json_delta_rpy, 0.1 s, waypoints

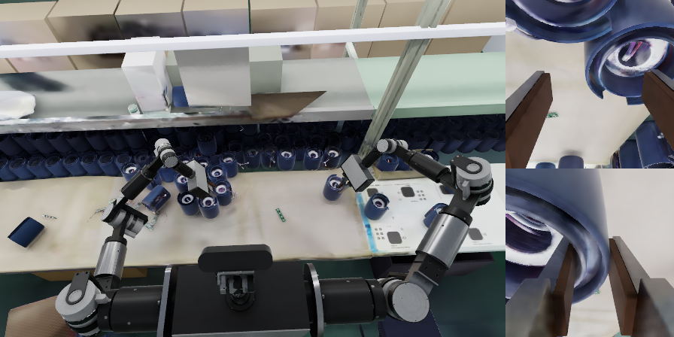R 511 -434 127, -11 41 -91, -96 -27 0, 16. L 513 135 162, 8 -42 -91, 98 18 0, 45. Camera -157 -49 1288, 57 0 -82, -3 -100 -3

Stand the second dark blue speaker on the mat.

{"right": {"position": {"x": -0.2, "y": -1.7, "z": -17.9}, "rotation": {"roll": 0.0, "pitch": 0.1, "yaw": 0.0}, "grip": 0.00}, "left": {"position": {"x": 5.8, "y": -23.2, "z": -26.4}, "rotation": {"roll": 0.1, "pitch": 0.1, "yaw": -0.6}, "grip": 0.58}}
